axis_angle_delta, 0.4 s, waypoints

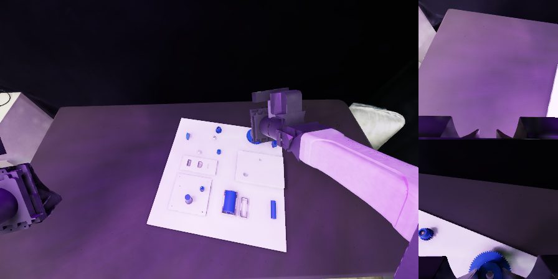R 525 -193 51, 72 9 -69, 12 -99 0, 30. L 319 313 182, 65 9 -75, 14 -99 0, 24. Camera 210 -1 554, 52 -5 -85, -9 -100 0

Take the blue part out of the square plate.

right position: -0.4 -0.6 -1.7; rotation: 0.01 0.96 -0.28 1.7; gripper: 0.0
left position: 0.0 0.0 0.0; rotation: -0.34 0.93 0.13 0.1; gripper: 2.5
